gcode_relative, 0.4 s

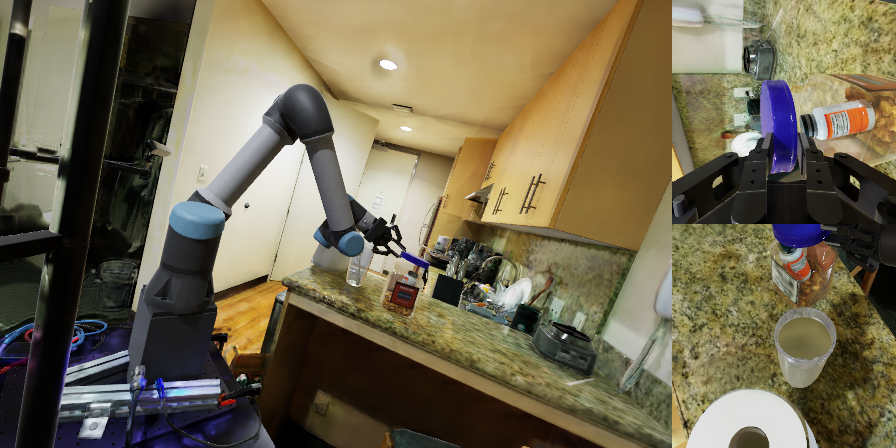R 654 -133 218, 76 -51 -40, -33 23 -92, 22. Camera -222 -683 368, 69 71 -12, 71 -64 28

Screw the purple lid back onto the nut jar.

G91 G1 X-0.5 Y-0.2 Z-0.8 A0.0 B0.0 C0.0 S0.0
